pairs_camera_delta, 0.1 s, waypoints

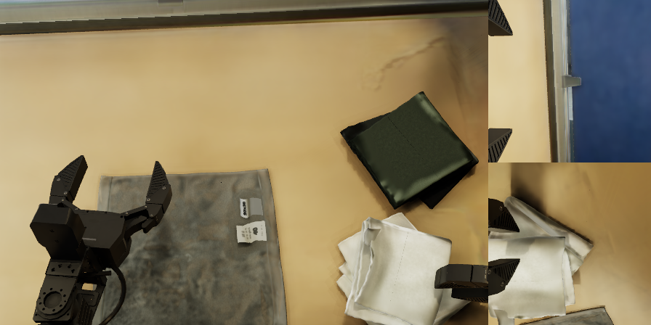R 311 183 721, -51 21 83, -81 -45 -38, 35. L -182 -11 730, 9 -77 64, 100 8 -5, 108. Camera 790, 0 -42 -91

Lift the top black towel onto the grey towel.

R: position x=+10 y=-13 z=-16 rotation rx=+0.1 ry=+0.3 rz=-0.6 grip=-9
